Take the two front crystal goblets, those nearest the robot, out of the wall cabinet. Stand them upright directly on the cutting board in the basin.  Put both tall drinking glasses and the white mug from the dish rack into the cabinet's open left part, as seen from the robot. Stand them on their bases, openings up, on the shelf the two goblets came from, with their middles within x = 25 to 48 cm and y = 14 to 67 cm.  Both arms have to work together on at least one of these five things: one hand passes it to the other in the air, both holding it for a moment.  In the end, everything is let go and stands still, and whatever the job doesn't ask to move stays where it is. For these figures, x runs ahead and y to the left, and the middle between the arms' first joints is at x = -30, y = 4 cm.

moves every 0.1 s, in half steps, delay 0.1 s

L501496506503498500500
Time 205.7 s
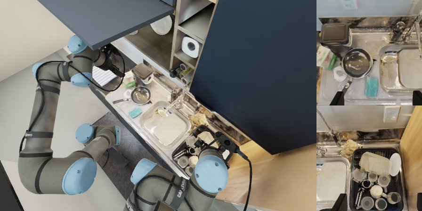C562 R559666287536586536570501429088 L445673401532589532571500430088

L498484522510492497500
L495464542521482493500
L492444559530474488500
L488424567539468482500
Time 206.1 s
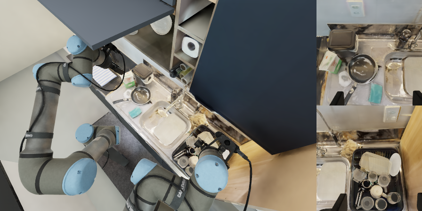C562 R559666287536586536570501429088 L445669406532585542576503435088

L488408567543466478500
L486394560548466474500
L486386550548468471500
L484384536548472471500
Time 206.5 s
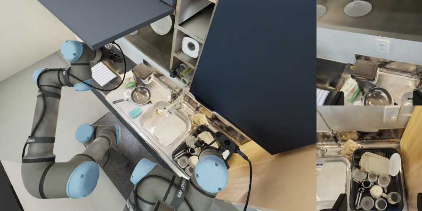C562 R559666287536586536570501429088 L443652418531565570588507454088

L486390522542478472500
L487404510537482476500
L490426503528488481500
L496454499517492488500
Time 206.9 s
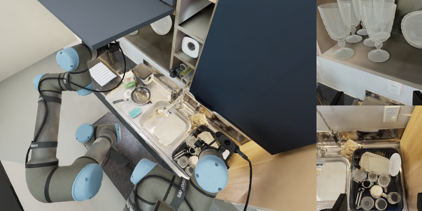C562 R559666287536586536570501429088 L440633422529539588595502468088

L498480499508498493500
L500494500
hold
hold
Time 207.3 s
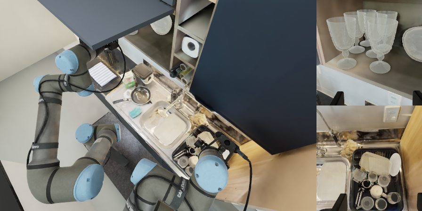C562 R559666287536586536570501429088 L440629422529533590595499470088

hold
L503496512499498502500
L511486547493498502500
L533478594488500503500
L554482632482500504500
